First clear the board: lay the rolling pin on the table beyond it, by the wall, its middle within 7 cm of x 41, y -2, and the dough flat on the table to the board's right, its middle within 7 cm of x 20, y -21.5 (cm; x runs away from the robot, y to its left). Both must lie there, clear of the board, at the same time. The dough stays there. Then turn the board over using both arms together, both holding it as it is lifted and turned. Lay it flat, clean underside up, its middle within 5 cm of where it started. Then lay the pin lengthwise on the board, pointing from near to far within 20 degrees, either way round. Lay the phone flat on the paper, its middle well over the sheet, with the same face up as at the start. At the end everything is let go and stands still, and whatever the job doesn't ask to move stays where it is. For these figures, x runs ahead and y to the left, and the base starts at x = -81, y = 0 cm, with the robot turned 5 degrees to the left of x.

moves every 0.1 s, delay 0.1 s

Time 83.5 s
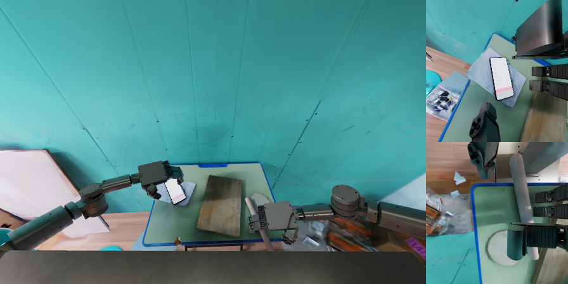C541 R564679308519598492582479446098e655598271 L443658350496600495560506580091e357609269 E500541

R514498506502487499500
R505490505501493499500
R495482502
R490478506500494502491e495502505
R488476509500488504491e486508510
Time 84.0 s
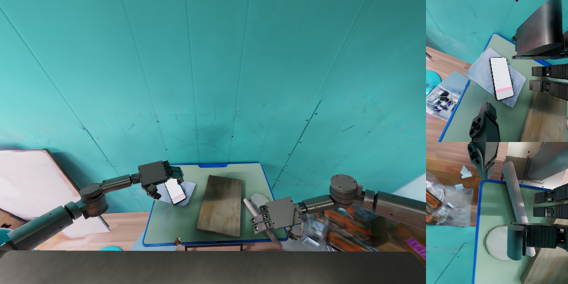C541 R567674310521598496589480459094e652597276 L443658350496600495560506580091e357609269 E500541

R483481511501482507487
R481486513501478510486
R479487513499477510487
R478486512499477510486
R481487511500481508492
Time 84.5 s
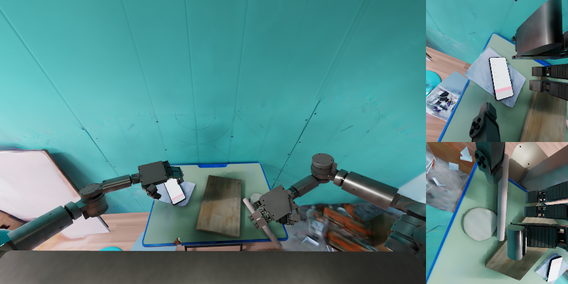C541 R558666317506600502600494494058e635601290 L443658350496600495560506580091e357609269 E500541

R484490508500483506492
R492494504500491503500
R496497501
hold
hold
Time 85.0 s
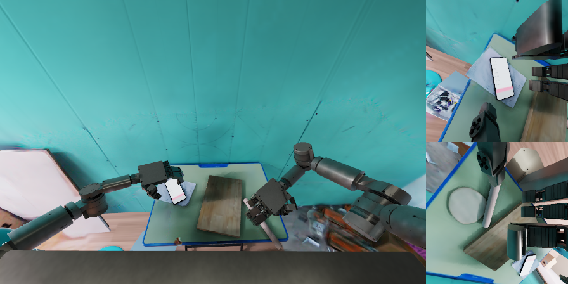C541 R553663320498600504599502513047e617597301 L443658350496600495560506580091e357609269 E500541

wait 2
R500503500e499502501 Le498501500
R500505500e499505500 Le497502501
R500506499e501507501 Le496504501
R500507499e504508501 Le494505502
R500507500e506510502 Le492506503
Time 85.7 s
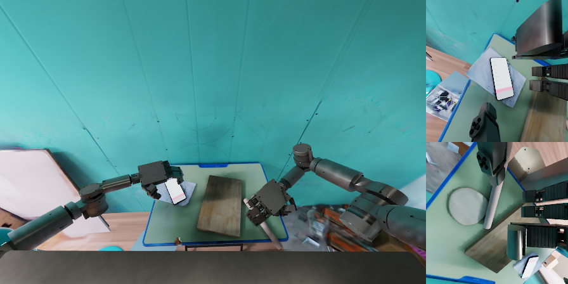C541 R553665320498600503599501513047e615598301 L443658349497600495560506580091e356609269 E500541

R500509501e502511501 Le495507502
R500507500e503509501 Le494505502
R500507499e507510501 L501497499e492505503
R501509500e502510501 Le494504502
R500508500e501509501 L500497500e494502503
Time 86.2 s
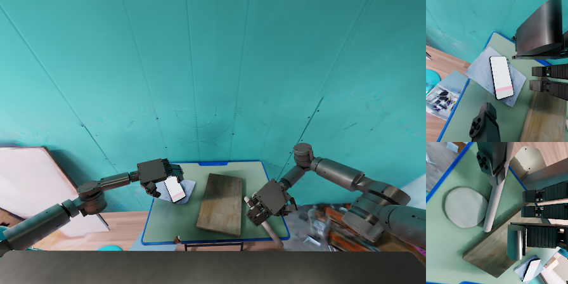C542 R552666313498600503599501513047e615600294 L443656342497600495560506580091e354609262 E500541

R499508500e504510502 L500496500e492503504
R500509500e501509501 Le494504502
R501505500e503506501 L500497499e495502502
R500503500e505506501 L501497500e494501503
R500503500e506506501 L501497500e494502503
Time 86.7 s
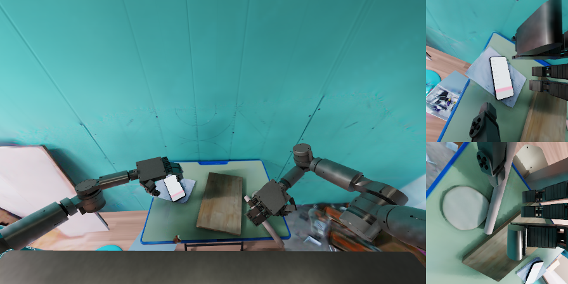C542 R553667313498600504599501513048e614600294 L442654342497600495560506580091e353608263 E500541

R500503499e508506501 Le494503502
R500504499e502505501 Le497503501
R500503500e500503501 Le497501501
R499503500e500504501 L500498499e496500501
R499503500e502504501 L500498500e496501502
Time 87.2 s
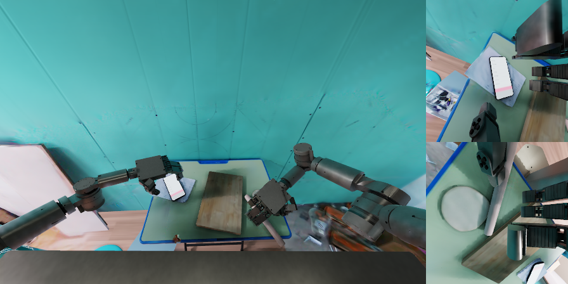C541 R555662318498600504599501513048e618595298 L445647347497600495560506580091e354602268 E500541

R500502500e503504501 Le496502502
R500502500e504505501 Le496503502
R500503500e505505501 Le496503502
R500503500e506506502 Le495504502
R500503500e508506502 Le495504502
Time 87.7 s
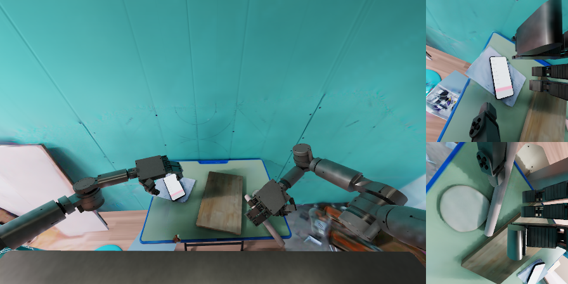C541 R555663318498600504599501513048e616596298 L445647347497600495560506580091e354602268 E500541

R501505500e502505501 Le497504501
R500503500e500504500 Le497501501
R500502500e501504501 L500498500e497500501
R500503500e502504501 L500498500e496501502
R500503500e503504501 Le496502502
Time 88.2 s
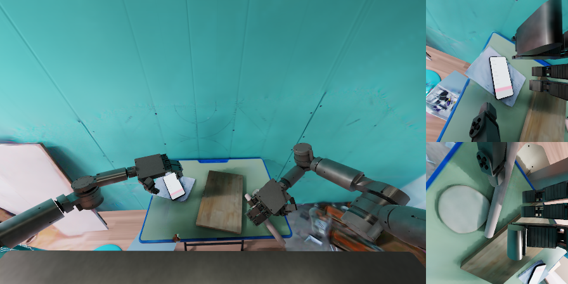C542 R556667313498600504599501512048e618600293 L447649343497600495561506579091e354605266 E500541

Re505504501 Le496502501
Re506503501 Le497502501
Re506503501 Le497502501
Re506503501 Le497503501
Re506503501 Le497503501
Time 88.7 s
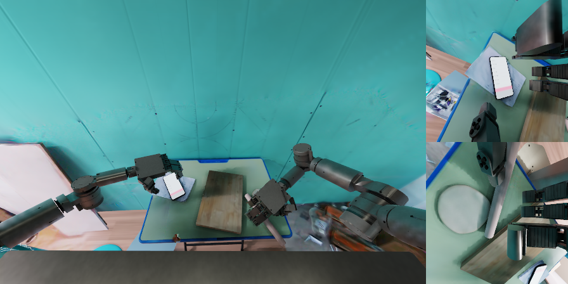C542 R556667313498600504599501512048e618600293 L446649343497600495560506579091e354605266 E500541

Re506503501
Re506503501
Re506503501
Re506503501
B504500499
B509500499
B513500499
B516500500
B517500500
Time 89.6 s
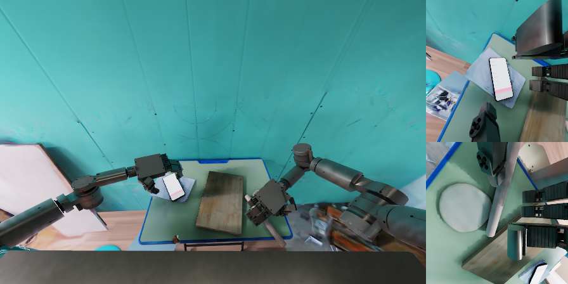C542 R555666318498600504599501513048e617599299 L445648347497600495559506580091e354604269 E500541

B517499500
B517499500
B517499500
B513499500
B509499500
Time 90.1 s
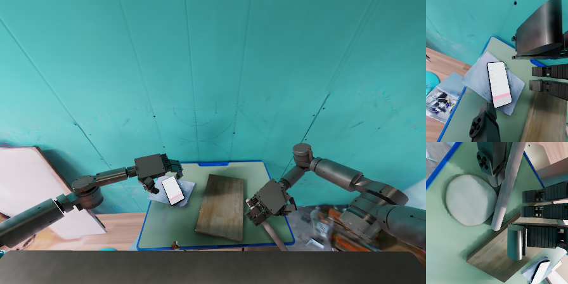C541 R556662319498600504599501513048e618595300 L446644348497600495560506580091e355600270 E500541

B505499500
hold
hold
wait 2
R503504491500498500500
R505508483500496501500
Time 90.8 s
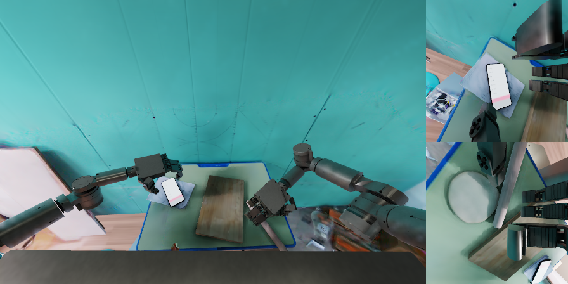C541 R555665319498600504599501514048e617598300 L445646348497600495559506580091e354602270 E500541

R505511483499496501494
R504512485499496500494
R501513491
R501515497
R500513499500500500495
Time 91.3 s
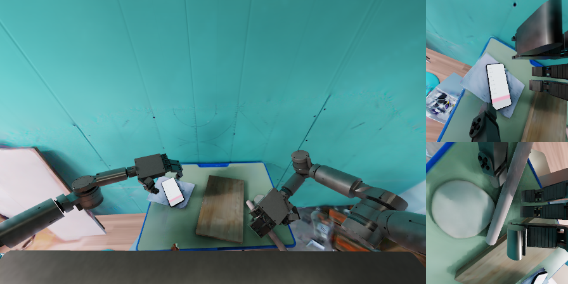C541 R557671312497600503598502520041e617601298 L445646348497600495559506580091e354602270 E500541

R499510499500500500495
R500507500
R500505500
R499503500500500500496
R499503501
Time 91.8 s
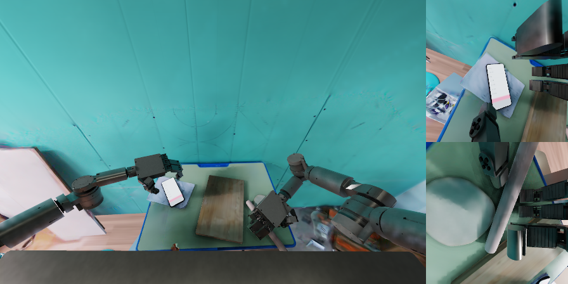C541 R557675311497600502598503520035e611600300 L445646348497600495559506580091e354602270 E500541

R500502501
Re503502498
hold
hold
hold
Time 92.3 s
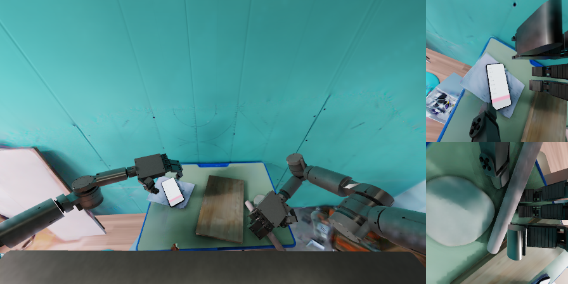C541 R556675311497600502598503520032e610600300 L445646348497600495559506580091e354602270 E500541

hold
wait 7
R500502501501500500493
R500502501501501500493
R500502501500501499495
R501503501500500500492e494497503
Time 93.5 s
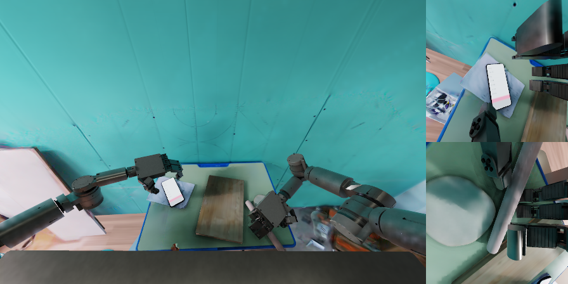C541 R556675311497600502598503519025e611600300 L445646348497600495559506580091e354602270 E500541

R500502501500500500484
R500501500500500500484
R500501501501500500485
R500502501
hold
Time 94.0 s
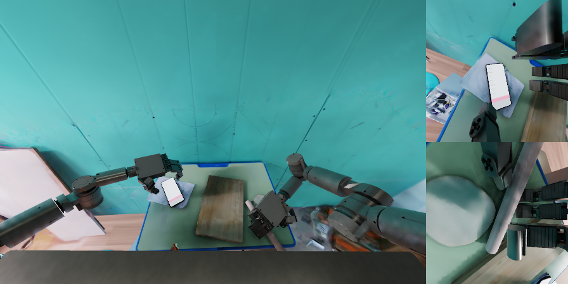C541 R556675311496600502598503520024e610600300 L445646348497600495559506580091e354602270 E500541

hold
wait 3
R500498501
R500496501
hold
hold
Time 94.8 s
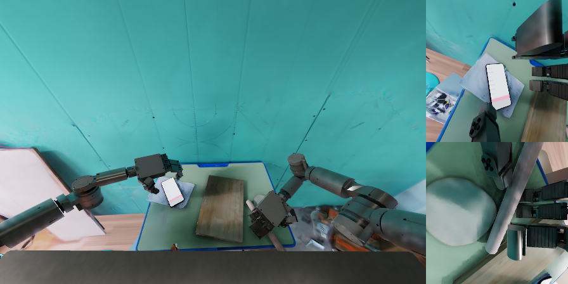C541 R557675312497600503598502519024e613601299 L445646348497600495559506580091e354602270 E500541

hold
hold
R500497500
R500495500
R501493500
R500492500
